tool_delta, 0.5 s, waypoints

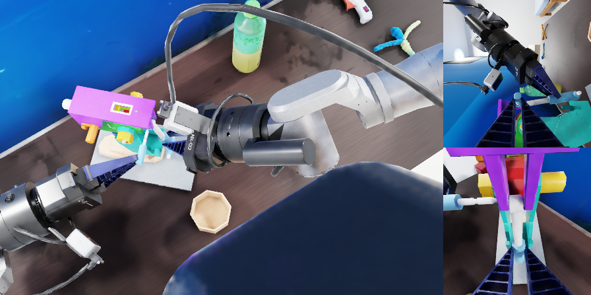R -99 742 242, -79 59 15, 19 0 98, 18. L -142 662 178, 91 -2 41, 2 100 0, 10. Camera 878, 0 96 29, 100 0 0

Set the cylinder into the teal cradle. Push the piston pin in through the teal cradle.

R503502497499499500482 L497500502501502499490
